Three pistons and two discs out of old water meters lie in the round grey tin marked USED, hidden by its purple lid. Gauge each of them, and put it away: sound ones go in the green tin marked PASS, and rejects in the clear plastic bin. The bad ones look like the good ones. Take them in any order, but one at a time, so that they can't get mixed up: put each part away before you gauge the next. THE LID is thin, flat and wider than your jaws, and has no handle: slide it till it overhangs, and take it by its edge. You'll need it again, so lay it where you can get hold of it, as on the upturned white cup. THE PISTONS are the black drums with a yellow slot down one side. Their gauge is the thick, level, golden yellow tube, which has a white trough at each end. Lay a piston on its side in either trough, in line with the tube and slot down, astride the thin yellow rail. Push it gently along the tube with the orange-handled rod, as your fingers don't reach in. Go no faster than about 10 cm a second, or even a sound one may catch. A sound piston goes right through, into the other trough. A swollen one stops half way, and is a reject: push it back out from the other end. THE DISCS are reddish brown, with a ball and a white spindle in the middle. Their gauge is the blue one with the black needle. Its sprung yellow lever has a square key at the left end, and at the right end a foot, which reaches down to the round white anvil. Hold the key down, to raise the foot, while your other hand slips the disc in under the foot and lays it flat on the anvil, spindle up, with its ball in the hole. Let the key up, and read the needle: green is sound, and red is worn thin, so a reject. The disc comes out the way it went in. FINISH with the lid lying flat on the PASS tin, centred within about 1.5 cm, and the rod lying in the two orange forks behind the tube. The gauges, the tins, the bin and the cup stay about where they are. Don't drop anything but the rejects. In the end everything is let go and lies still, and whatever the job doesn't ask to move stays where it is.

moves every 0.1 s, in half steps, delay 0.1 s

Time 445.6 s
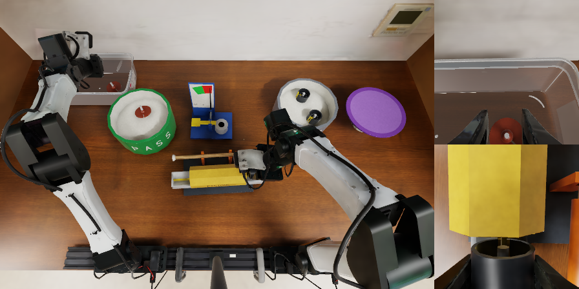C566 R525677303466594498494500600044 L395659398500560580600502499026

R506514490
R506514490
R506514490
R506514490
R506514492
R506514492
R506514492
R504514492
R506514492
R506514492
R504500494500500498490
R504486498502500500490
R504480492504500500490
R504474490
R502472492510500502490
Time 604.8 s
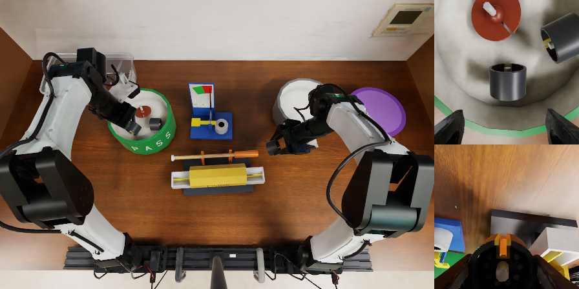C566 R541673321445583496516507402045 L426661341503599515589504455062

R441468443509502556490
R443464445511502554490
R450462450512504549490
R460460466514504541490
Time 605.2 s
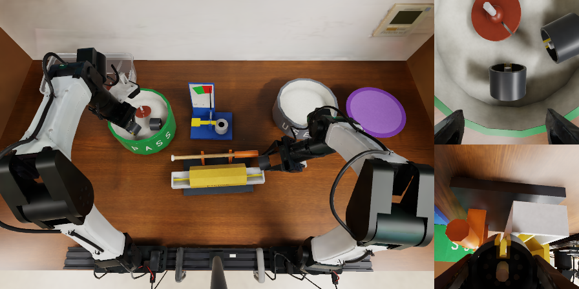C566 R534674310427568494512505401045 L426661341503599515589504455062

R465462478512504537490
R469462485512504535490
R471464487510504534490
R478466491511504528490
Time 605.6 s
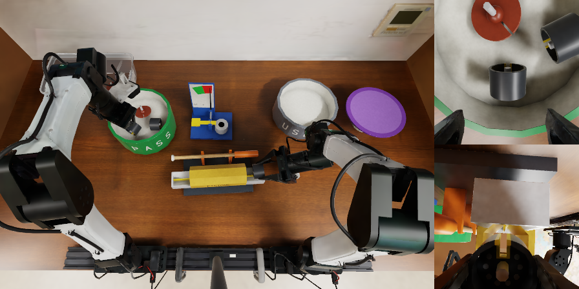C566 R528674302415553495509504400045 L426661341503599515589504455062

R484476501509504520490
R490484504507502514490
R494490508504502510490
R496498506500502508490
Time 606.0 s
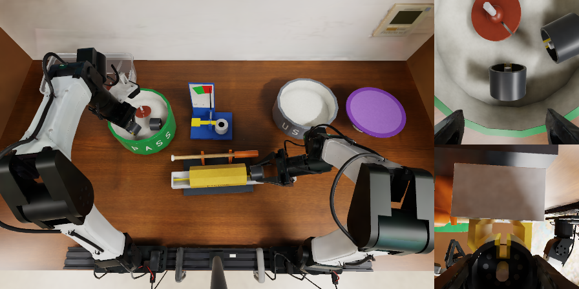C566 R526673301411546496507504400045 L426661341503599515589504455062

R496502506498502508490
R496498508500502508490
R498492508504502506490
R498486510508502506490
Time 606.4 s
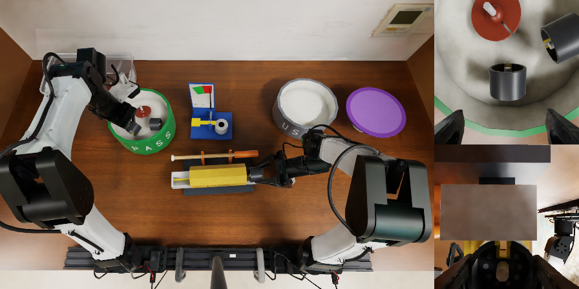C566 R526675300411545494506499400045 L426661341503599515589504455062

R499486512510502506490
R498486510510502506490
R498486510508500506490
R498486508506500504490
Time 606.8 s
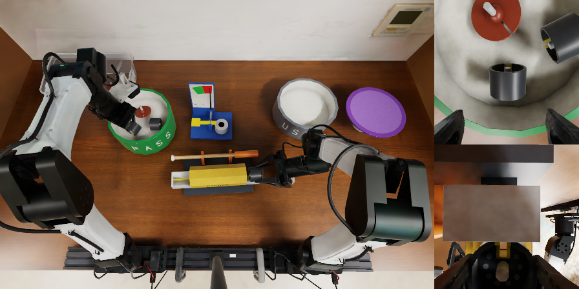C566 R526675301411544494506500400045 L426661341503599515589504455062

R500488510508500502490
R500490508506500502490
R502492508
R500494506
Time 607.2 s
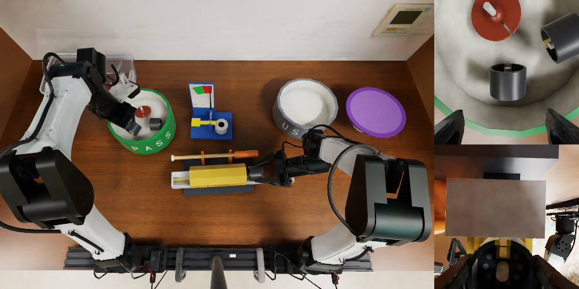C566 R526674301410543495506501400045 L426661341503599515589504455062

R500494506
R500494504
R500496504
hold
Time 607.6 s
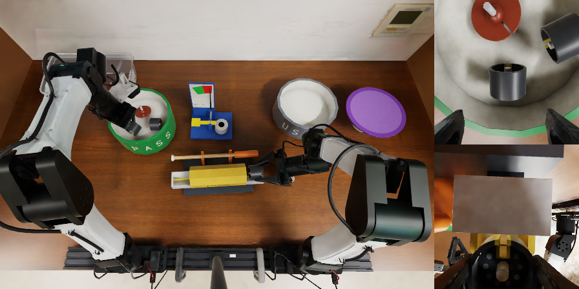C566 R526674302410542496506503400045 L426661341503599515589504455062

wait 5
R500504498498500498490
R500508498496500500490
R500510498494500500490
R500514498492500500490
R500512498492500500490
R500514498492500500490
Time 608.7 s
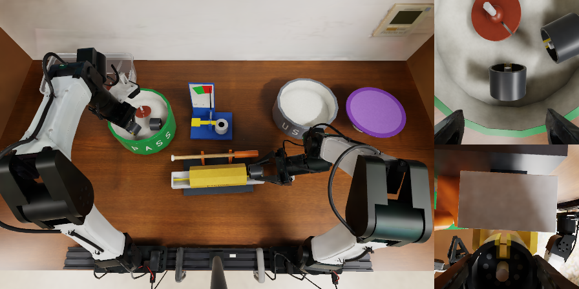C566 R526674302410543496506504400045 L426661341503599515589504455062

R500514496492500500490
R500514496492500500490
R500514496492500500490
R500514496492500500490
R500512496492500500490
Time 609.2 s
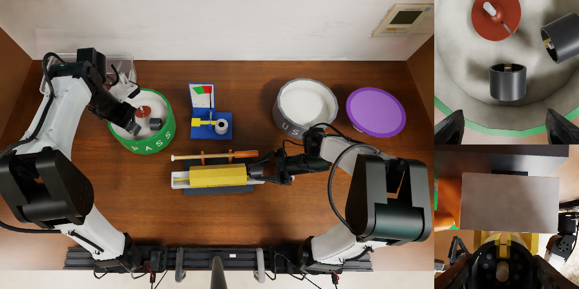C566 R526674303410542496506503400045 L426661341503599515589504455062

R500508496
R500504498
hold
hold
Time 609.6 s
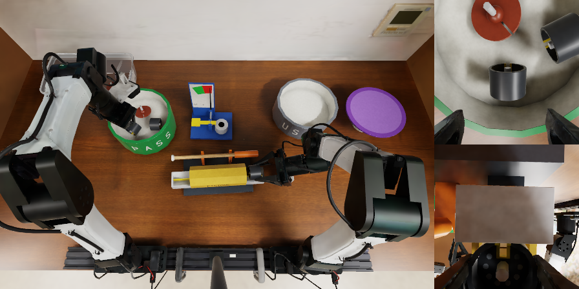C566 R526675302409542495506501400045 L426661341503599515589504455062

R500502498
hold
R500504498
R500504498
R500506498496500500490
R500508498
R500510500496500500490
R500510500496500500490
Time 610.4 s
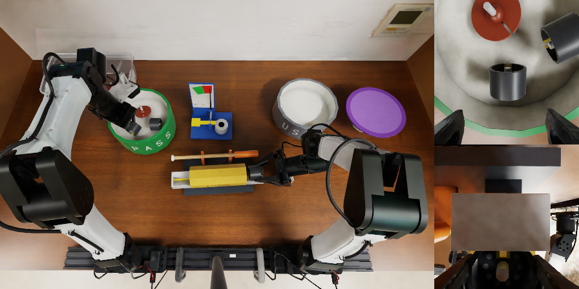C566 R526676302409542494506499400045 L426661341503599515589504455062

R500510500
R500508500496500498490
R500506500
R502506500
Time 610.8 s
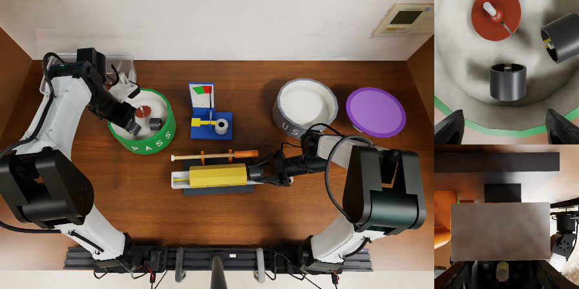C566 R526677302409541493506497400045 L426661341503599515589504455062

R502504500
hold
hold
hold
R500502500500500498517
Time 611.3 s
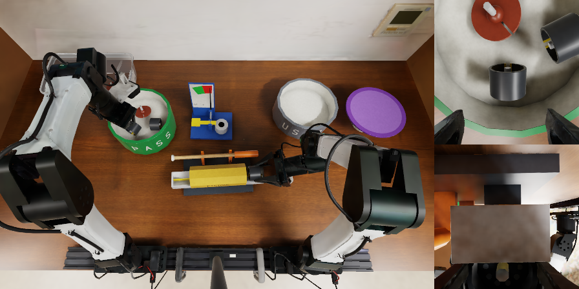C566 R526677302409541493506497400045 L426661341503599515589504455062

R500502500500500500517
R502498498502502500513
R502494498
R512476505512506497500
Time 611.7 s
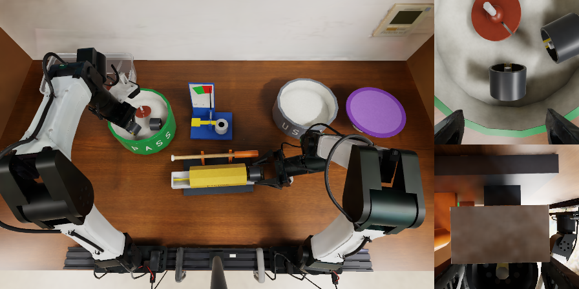C566 R526677302409542493506496400061 L426661341503599515589504455062

R523458515522512497500
R523424525524512497500
R515404527518510497500
R505394532506504490500
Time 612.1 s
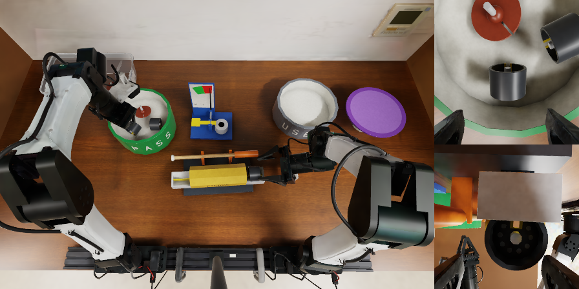C566 R529671305410543500501503400061 L426661341503599515589504455062

R500388538501500484500
R496400536497496472476
R490416533494492462476
R485444531492492456488
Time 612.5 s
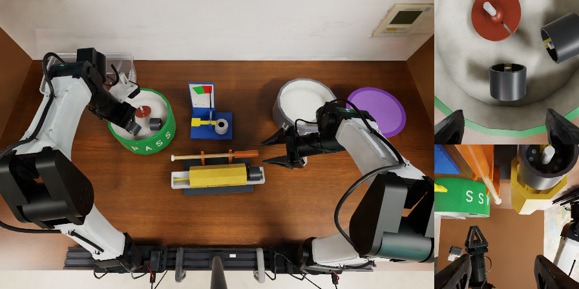C566 R529653312414551499502501400044 L426661341503599515589504455062

R486468533490494454500
R487518531490496452500
R488558533490500450500
R493586524494504450500
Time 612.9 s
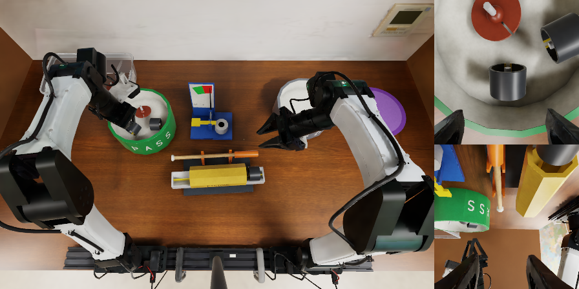C566 R526646317425566495507499400038 L426661341503599515589504455062

R497590520500506452500
R504594506502508452500
R507604488500510452500
R511578483498510464500
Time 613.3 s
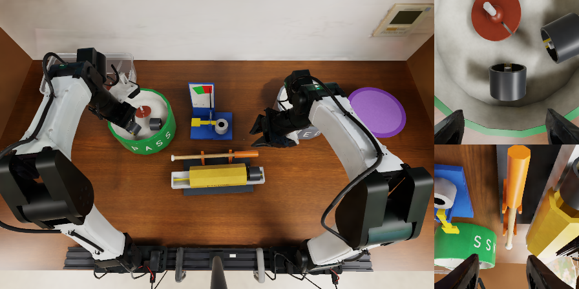C566 R523661322444583498506501400038 L426661341503599515589504455062

R515566485504508468500
R518558493513506469500
R514550489513504473500
R511538485505502480500
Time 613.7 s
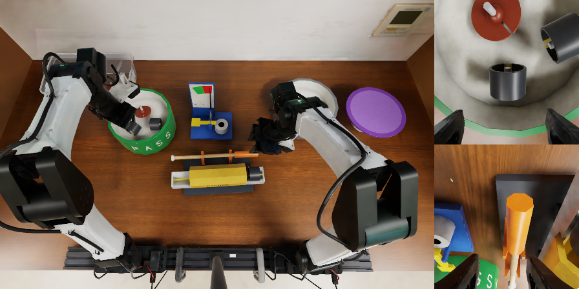C566 R524673322457590502503504400038 L426661341503599515589504455062

R507526488501500484500
R504524490499498488500
R499526488498498490500
R499530486496498492500
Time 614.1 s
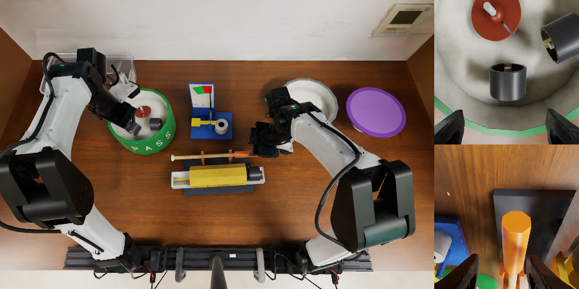C566 R524676322462592503503505400038 L426661341503599515589504455062

R499534484492498492500
R497534484490496494500
R495534484492496494500
R495528486494496494500
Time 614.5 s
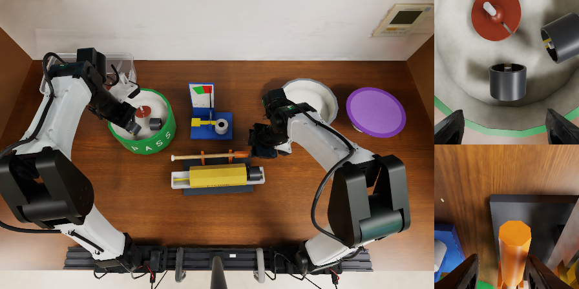C566 R524679321464593500504502400038 L426661341503599515589504455062

R495520488496496496500
R500516492
R500512492
R500510494
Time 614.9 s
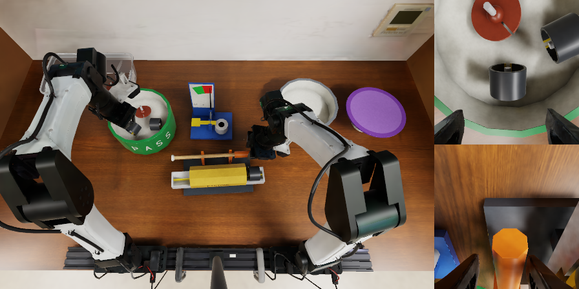C566 R523681321464593498504500400038 L426661341503599515589504455062

R500510494
R500510494
R500508494
R502508492
R502508492
R502506494
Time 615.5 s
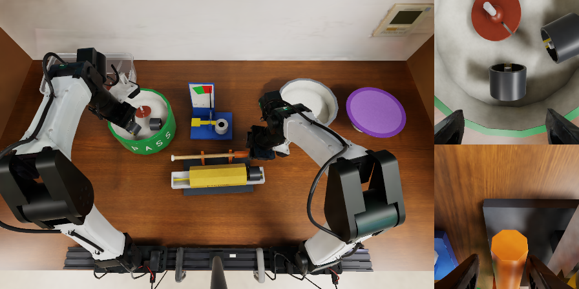C566 R523682320465594498505500400038 L426661341503599515589504455062

hold
hold
hold
R500500500500500500471
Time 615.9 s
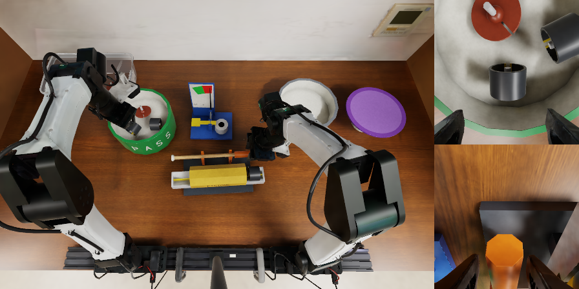C566 R523682320465594498505499400038 L426661341503599515589504455062

R500500500500500500471
R500500500500500500485
R500500500500500500489
R500496500500500500489
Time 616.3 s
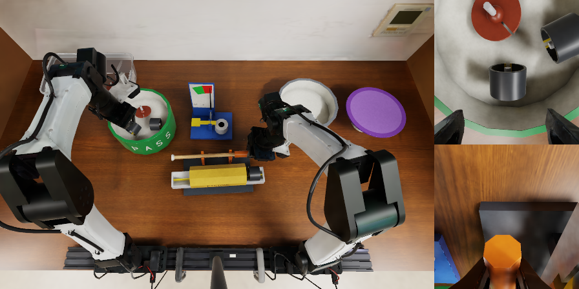C566 R523682320466594498505499400020 L426661341503599515589504455062

R500492500502500500489
R500476500508500502490
R500462502512500503490
R500444504520496505490
R502428510526494505490
R525436521524492505490
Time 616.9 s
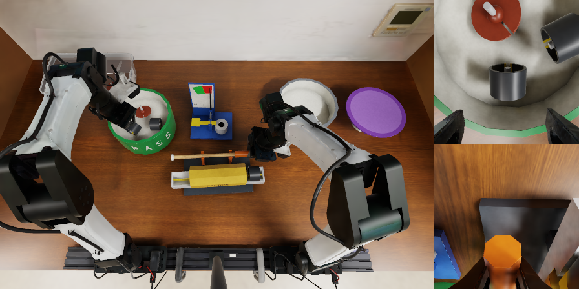C566 R523679320465594501505503400020 L426661341503599515589504455062

R547452528518494503490
R570470531512496501490
R580470536512496503490
R580470540512494503490
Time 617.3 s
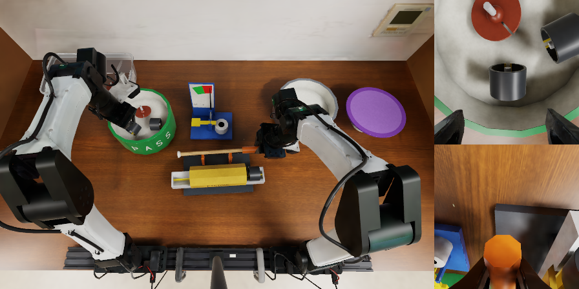C566 R529676322465593505507508401020 L426661341503599515589504455062

R578470542510494504490
R576476536506494504490
R578480532506494504490
R580480530506494504490
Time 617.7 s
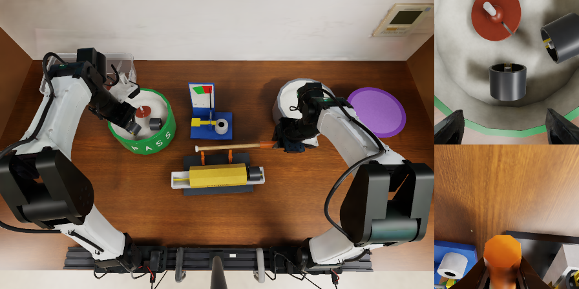C566 R543675325466594506506509401020 L426661341503599515589504455062

R581478528506494504490
R583478526504494504490
R583478524506494504490
R585480522506494504490
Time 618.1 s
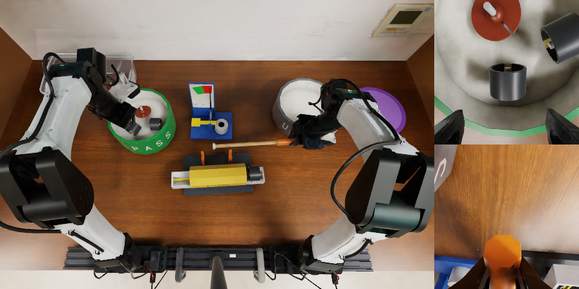C566 R558675328466594504506506400020 L426661341503599515589504455062

R585480518506494502490
R587482514506494502490
R589482512506496500490
R590484506504496500490
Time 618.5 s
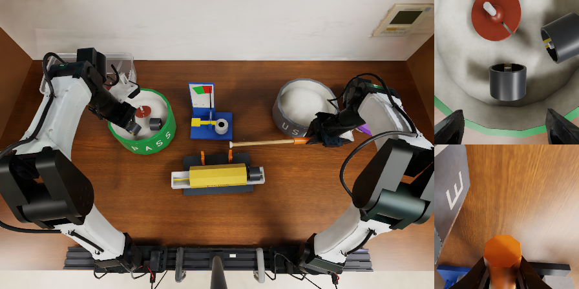C566 R572674328465594502507504400020 L426661341503599515589504455062

R592484502504496498490
R590486494504494498490
R590488488502494496490
R585488474502496498490
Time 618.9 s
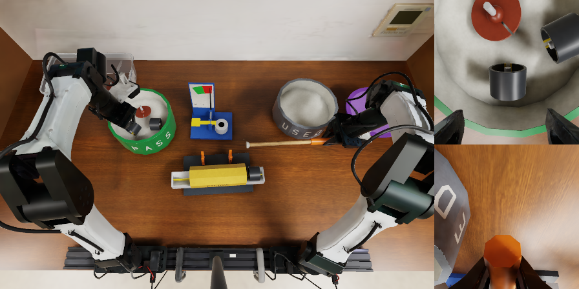C566 R583674327464593501506503400020 L426661341503599515589504455062

R583490466502496498490
R568492449500498498490
R554494447500498498490
R534494452498498498490
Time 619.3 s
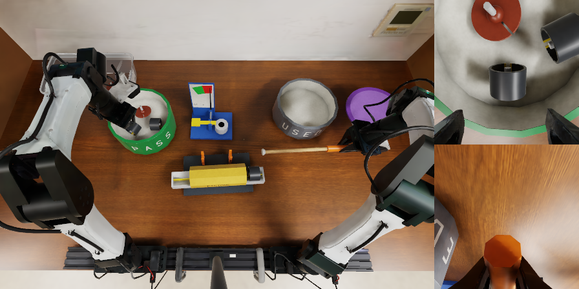C566 R596675320464593499506501400020 L426661341503599515589504455062

R514494451
R504490456
R502486460504500498490
R509478470506502494490
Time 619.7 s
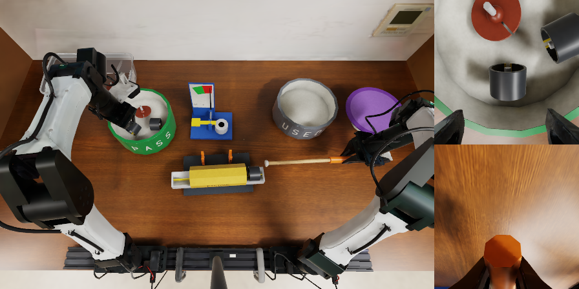C566 R597678312462592493507495400020 L426661341503599515589504455062

R509478480508502494490
R507480484508502494490
R507484486510502494490
R507484486510502494490
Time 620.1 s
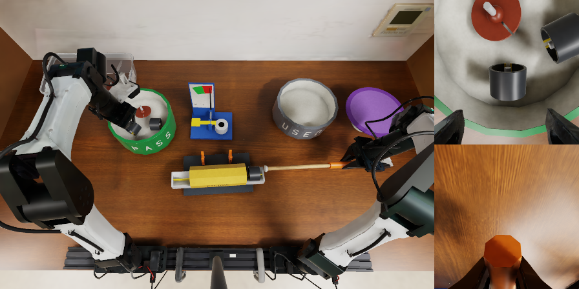C566 R597679308463592493507495400020 L426661341503599515589504455062

R505484484510502494490
R505482488510502494490
R508480492508502496490
R510478498508502496490
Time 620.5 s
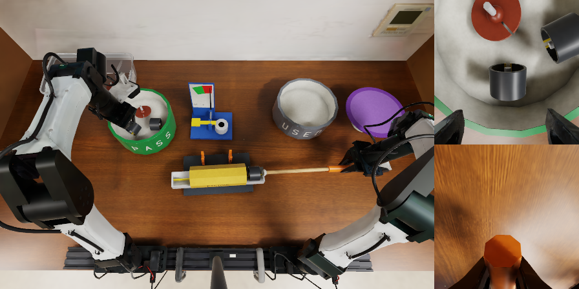C566 R596680306463593494507496400020 L426661341503599515589504455062

R512478499508502496490
R512478499508502496490
R512478499508502496490
R510480502508502496490
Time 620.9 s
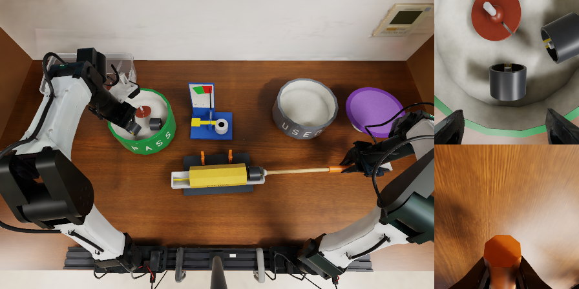C566 R596679306464593495506497400020 L426661341503599515589504455062

R504488502
R500494502
hold
hold
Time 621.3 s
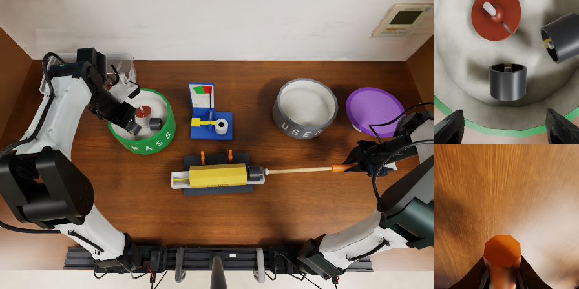C566 R597677306466594497506499400020 L426661341503599515589504455062

R482502497498502500490
R466506494496502502490
R454504494
R450504502
R448502504
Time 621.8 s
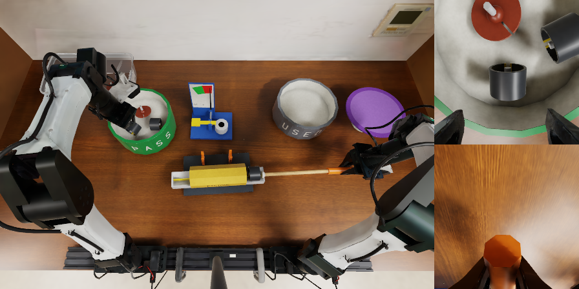C566 R594678304465594496506498400020 L426661341503599515589504455062

R448500504500506500490
R460498504500506502490
R464498506500506502490
R466500506498506502490
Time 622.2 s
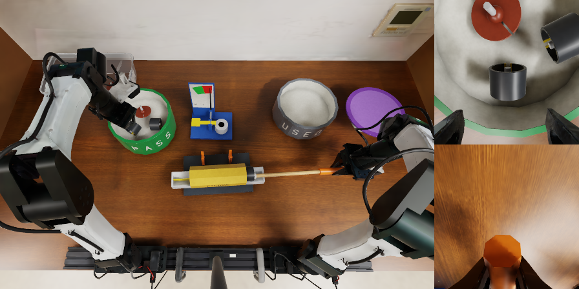C566 R588678304467594496506498400020 L426661341503599515589504455062

R462500506498506504490
R468500505500504504490
R472500507
R472500507
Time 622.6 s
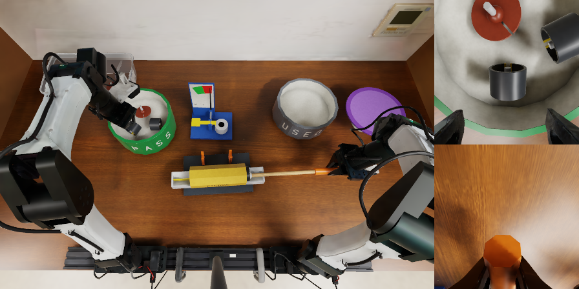C566 R585678304467594496506498400020 L426661341503599515589504455062

R468498507500500504490
R468498507
R474500507
R480500505
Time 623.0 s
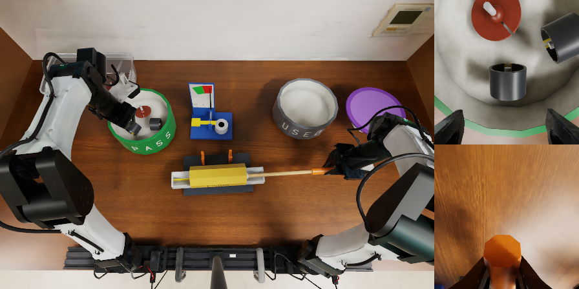C566 R582678304467594496507498400020 L426661341503599515589504455062

R484500505
R486500505
R486500507
R486500507
